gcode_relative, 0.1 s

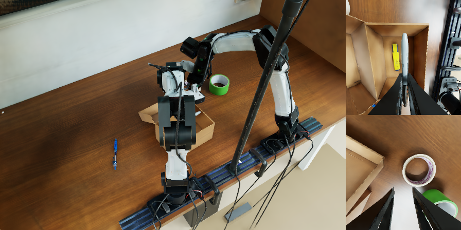R 392 -76 79, 15 11 -98, 56 -83 -1, 36. L 214 90 140, -8 -25 -96, -99 -9 10, 10. Camera -395 496 1045, 55 -32 -77, -50 -86 0

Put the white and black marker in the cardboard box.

T1 G91 G1 X3.6 Y2.8 Z-4.3 A0.0 B0.0 C0.0 S36.0
T2 G91 G1 X1.4 Y-1.5 Z-8.9 A-0.1 B-0.1 C0.0 S0.0
